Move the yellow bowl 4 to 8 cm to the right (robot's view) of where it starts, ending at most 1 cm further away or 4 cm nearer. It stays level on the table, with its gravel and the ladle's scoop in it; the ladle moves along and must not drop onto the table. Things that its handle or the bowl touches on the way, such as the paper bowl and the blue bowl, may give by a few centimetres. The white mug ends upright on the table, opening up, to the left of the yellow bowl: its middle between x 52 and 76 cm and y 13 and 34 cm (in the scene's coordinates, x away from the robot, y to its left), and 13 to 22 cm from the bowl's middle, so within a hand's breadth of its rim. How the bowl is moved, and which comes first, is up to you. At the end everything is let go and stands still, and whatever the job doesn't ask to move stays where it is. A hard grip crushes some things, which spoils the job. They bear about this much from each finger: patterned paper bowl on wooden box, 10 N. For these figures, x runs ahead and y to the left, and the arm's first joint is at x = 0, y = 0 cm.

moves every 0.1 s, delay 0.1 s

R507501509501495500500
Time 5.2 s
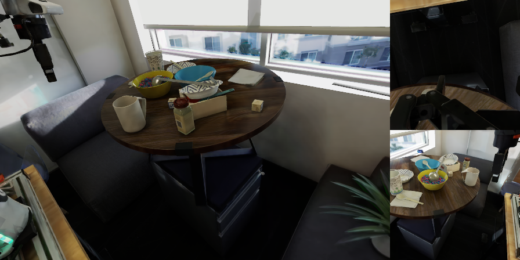C537 R379547396488598487437503578088e335453302

R513503519501491500500
R522504531502485500500
R529506540502482500500
R528506539502483500500
R530507541502482500500
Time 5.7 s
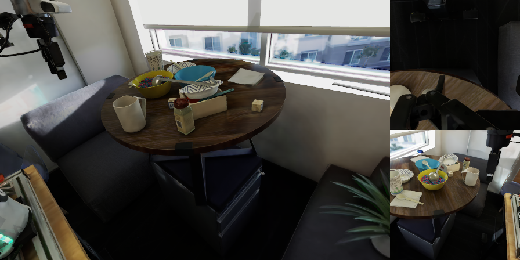C537 R384549404490599488427501568088e340451308

R532506542502481500500
R531505538502482500500
R532504540502482500500
R533505541503481500500
R531504538502482500500
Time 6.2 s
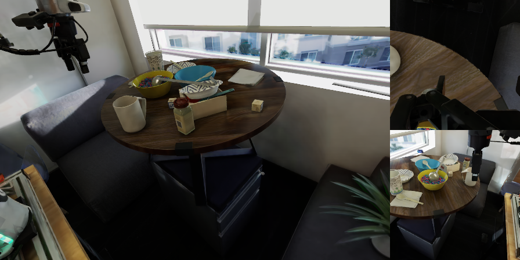C537 R393551417493599489414500550088e350450320

R532505540502481500500
R533505542503481500500
R531505539503482499500
R532506540503482499500
R533506541503481499500
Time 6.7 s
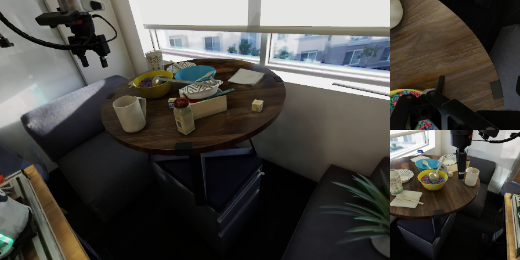C537 R402553430495599491405498530088e359451331

R531505539502482499500
R533506540502482500500
R534506542503481500500
R532506539503482499500
R534508540503481499500
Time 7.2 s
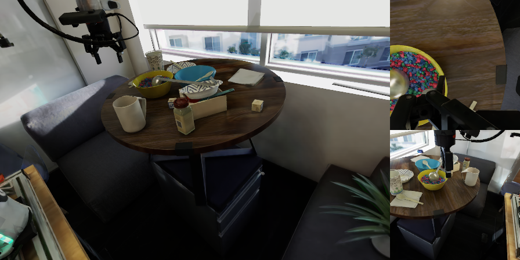C537 R411555443496600493400497509088e367455342

R535510542503481499500
R532509539503482499500
R533512540503482499500
R534513541503481499500
R532512538503482499500
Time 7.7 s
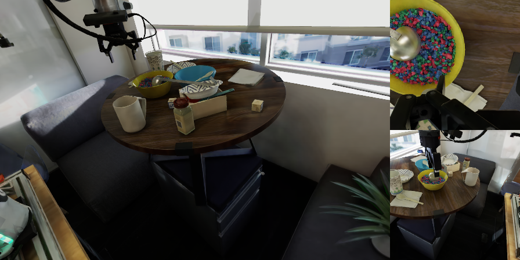C537 R420559455498600495401497487088e374461352

R530513537503483499500
R528513534503485499500
R525511530503487499500
R522509526502488499500
R519507523502490499500
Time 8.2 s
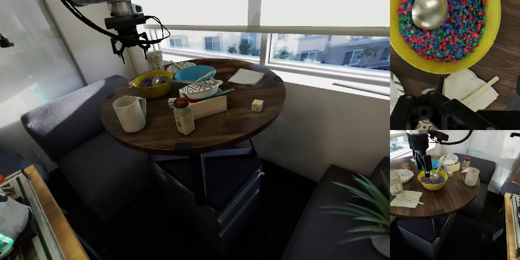C537 R427563465498600498405497470088e381468360

R514504517502493499500
R512503514501494499500
R511503511501494499500
R511503511501494499500
R511503510501494499500
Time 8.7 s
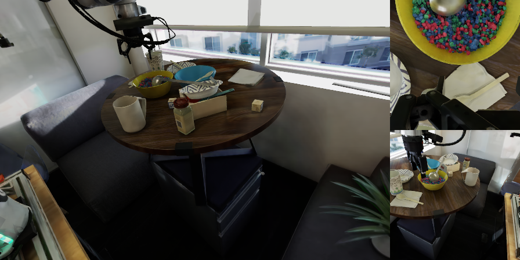C537 R430565470498600499407498464088e383471363

R511504510501494499500
R510504510501494499500
R509503508501496499500
R508501506501497499500
R507500504
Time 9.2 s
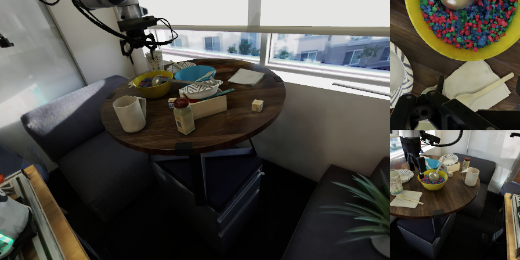C537 R432567472498600500408498460088e384473365

R506499503
R506499503
R506499503
R505500503
R503501502
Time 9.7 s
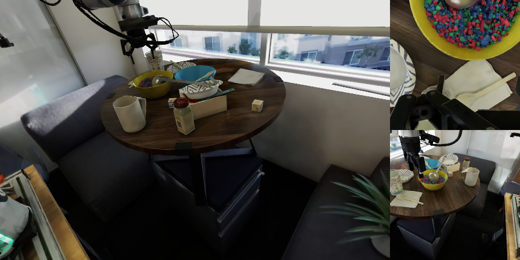C537 R433566472499600500409499459088e385474365

R502501501
hold
hold
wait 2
R499511499
R498523498
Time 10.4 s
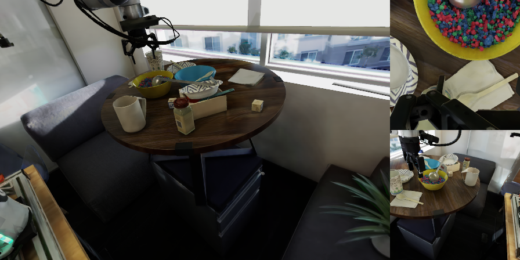C537 R433567473499600500409500458088e386475366

R498537496
R497547494
R499546489
R501542485
R505526479
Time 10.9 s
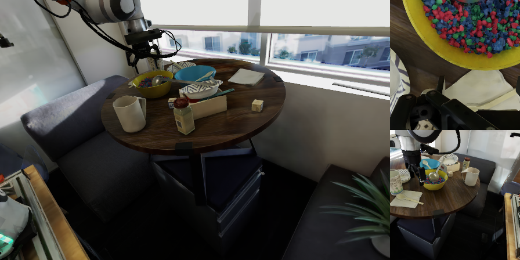C537 R433582473499600501410499457088e388477367

R507513474
R509503471
R508497469
R504495472
R504496471
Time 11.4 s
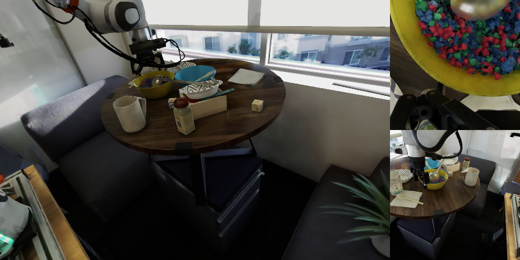C537 R437586468499600501409499458088e389477366

R504496471
R504497471
R503497474
R502498474
R502498474
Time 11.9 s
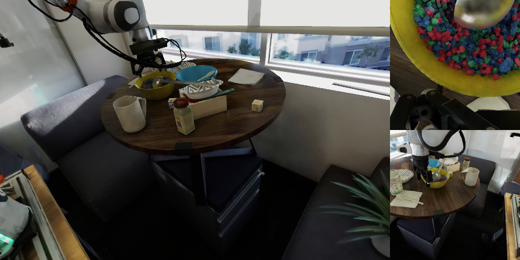C537 R439585464500600501409500458088e389475363

R502498474
R502498473
R501499475
R500499477
R499499480
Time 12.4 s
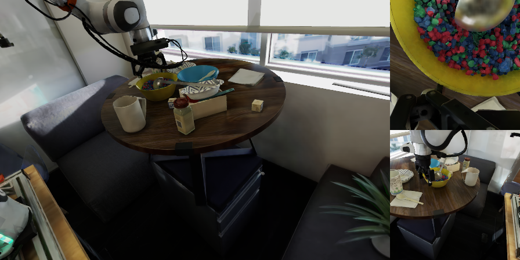C537 R440585462500600501409500458088e389474362

R498499481
R497499482
R497499482
R497499484
R497500487
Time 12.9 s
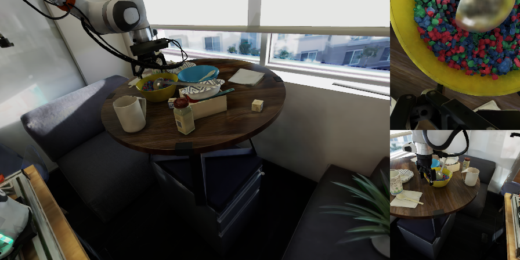C537 R440585459500600501409500458088e388472361

R496500492
R496501497
R497501501
R498502503
R499502504
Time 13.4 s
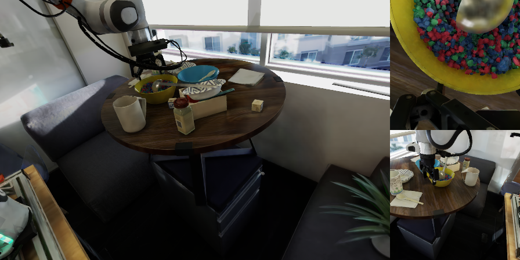C537 R440584456500600500409500458088e387471359

R499502504
R499502504
R499501504
R499501504
R500501503
R502501503
R503500503
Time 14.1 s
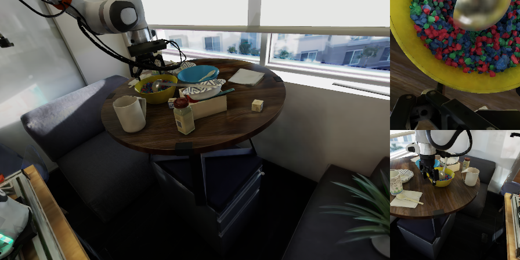C537 R439585456499600500409499458088e387471359

R503500503
R502499503
R502499503
R502499503
R502500503
R501500502
hold
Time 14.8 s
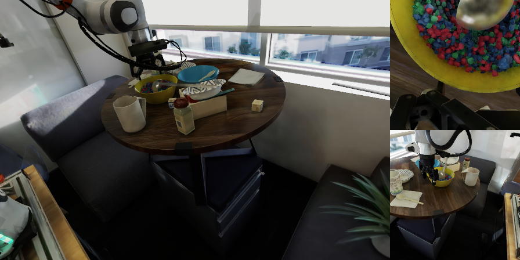C537 R440585457499600500409500458088e387471360

hold
hold
hold
R498488503
R496477506
R496457505
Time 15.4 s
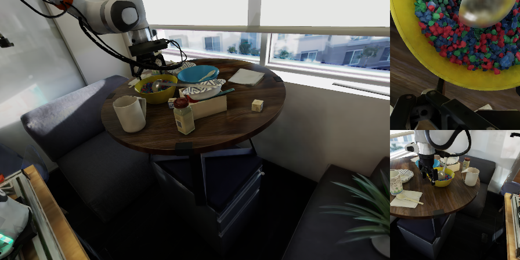C537 R440583458500600501409500458088e387470359

R496440502
R494431488499501500490
R492429476499500500490
R489449460499500501486
R487470449499499501494
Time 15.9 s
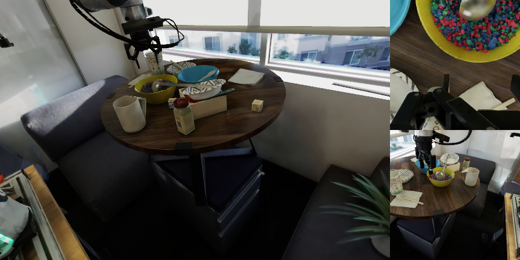C537 R439562458501600501409501459077e383466355

R486489440
R487500450
R486502450500498500494
R486502450501498500494
R486501445501498499495
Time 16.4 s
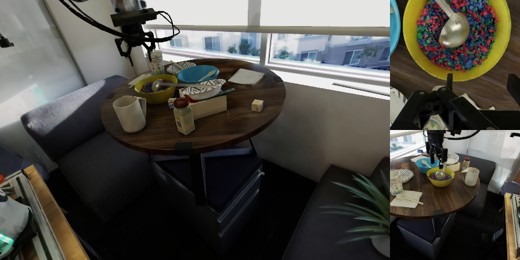C537 R437559443499600498409498459066e376459346

R489500454
R489499452502499499493
R488499450502499499493
R488499444502498499500
R490499455502498498500
